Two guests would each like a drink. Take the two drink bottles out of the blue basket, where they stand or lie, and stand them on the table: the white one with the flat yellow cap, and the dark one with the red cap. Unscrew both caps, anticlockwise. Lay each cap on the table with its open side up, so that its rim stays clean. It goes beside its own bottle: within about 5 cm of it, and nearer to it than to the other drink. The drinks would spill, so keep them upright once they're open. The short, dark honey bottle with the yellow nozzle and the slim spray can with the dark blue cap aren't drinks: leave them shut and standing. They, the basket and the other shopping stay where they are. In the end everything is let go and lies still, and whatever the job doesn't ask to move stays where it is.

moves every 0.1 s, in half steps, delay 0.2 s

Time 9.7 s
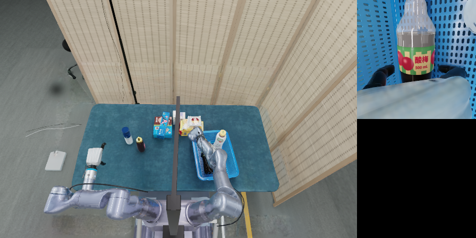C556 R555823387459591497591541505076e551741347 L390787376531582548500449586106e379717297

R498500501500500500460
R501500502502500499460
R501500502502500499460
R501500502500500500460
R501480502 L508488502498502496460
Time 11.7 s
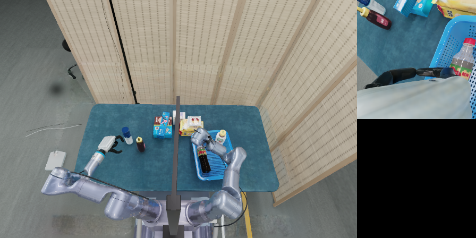C556 R536782391438577516574551543000e571732347 L416779386572568514507472596053e383699310

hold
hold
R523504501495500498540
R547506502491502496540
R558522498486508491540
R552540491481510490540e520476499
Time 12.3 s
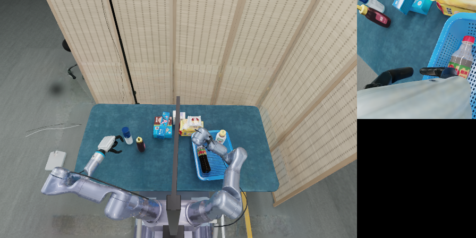C556 R540783391439578513575552541031e573732347 L416779386572568514507472596052e383698310

R538562473481512490530e514488497
R530572463485512490514
R520578462485510490500
R521574471487510489500
R524562498483506489500e476496510
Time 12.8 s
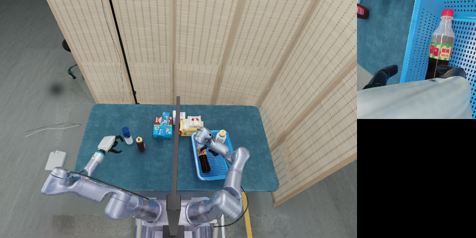C556 R549798384447585507583549526067e574731346 L416779386572568514507472596052e383698310

R529556521476504490500e458480520
R523540540482502492500
R515534537485502492500
R502526524491500496500
R495520512
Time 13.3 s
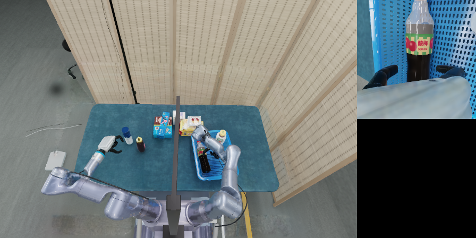C556 R555811388455589493588546516067e566732348 L416779386572568514507472596052e383698310

R495512503
R498504501
hold
hold
hold
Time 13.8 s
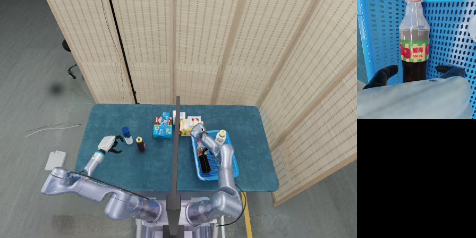C556 R554813389456589492588545515067e559733349 L416779386572568514507472596052e383698310

R494512501500500500505
R488524499500500500505
R481534499
R481534499
R483530498
R487526498
R491520500
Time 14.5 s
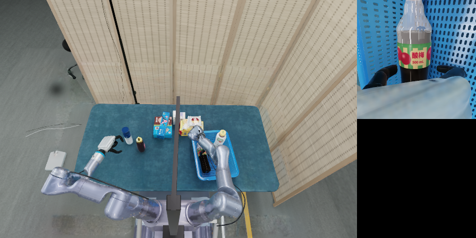C556 R551820389455589492588545515069e555735349 L416779386572568514507472596052e383698310

R493516499
R497508499500500500460
R500504500500500500460
R503500501500500500460
R504500500500500500460
